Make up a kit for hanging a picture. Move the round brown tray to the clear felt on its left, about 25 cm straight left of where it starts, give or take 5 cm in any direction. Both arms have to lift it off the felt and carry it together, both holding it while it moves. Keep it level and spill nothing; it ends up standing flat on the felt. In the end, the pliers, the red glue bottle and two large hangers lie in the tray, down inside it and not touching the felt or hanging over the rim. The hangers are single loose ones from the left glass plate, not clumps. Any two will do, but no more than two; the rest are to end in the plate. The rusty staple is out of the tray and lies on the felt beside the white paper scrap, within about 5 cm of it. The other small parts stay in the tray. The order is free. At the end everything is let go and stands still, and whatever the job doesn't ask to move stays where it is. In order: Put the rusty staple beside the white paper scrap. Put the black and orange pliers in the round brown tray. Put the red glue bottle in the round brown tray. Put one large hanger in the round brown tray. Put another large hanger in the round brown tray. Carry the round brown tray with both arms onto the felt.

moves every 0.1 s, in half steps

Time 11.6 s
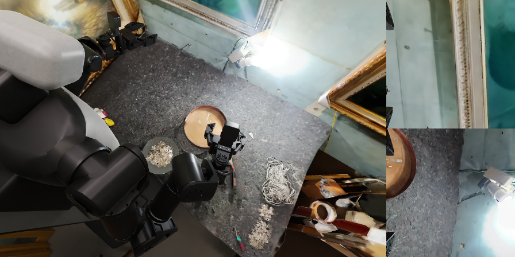C568 R533680327527558577594501466093e458670237 L451675453567524571573499431092e357675341

R502498500493490496467
R505498503485478495467
R511496505476466490472
R513494505470460487487
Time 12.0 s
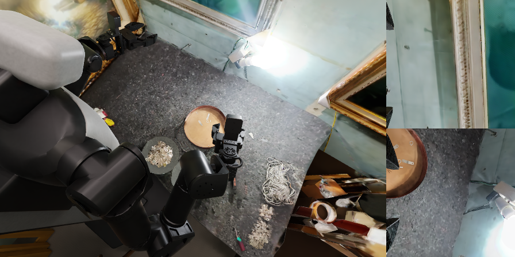C568 R534679328516567573599493484061e473665232 L451675453567524571573499431092e357675341

R516494504466458486500
R516494504466456486500
R518494504466456486500
R518494504466456486500
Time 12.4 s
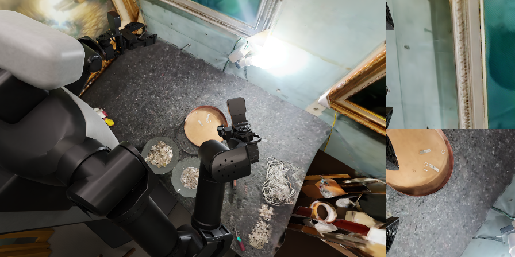C568 R537678329502582557597484519060e499650228 L451675453567524571573499431092e357675341

R518494504466456486500
R518494504466456486500
R518494504466456486500
R520492502466456486500
